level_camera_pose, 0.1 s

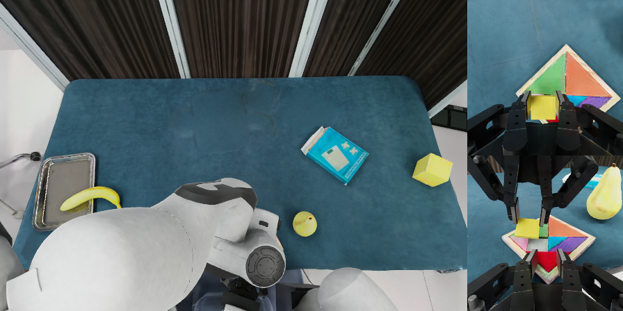R 39 840 30, 28 42 86, 95 -1 -30, 27. L 34 808 99, -4 96 27, 95 13 -29, 31. Camera 866, -1 91 40, 100 1 0
R510710257528542586595499470027 L509702275496596527595513471031

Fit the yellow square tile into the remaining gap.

R510717255528549583595499469027 L511704274494596526595514471000
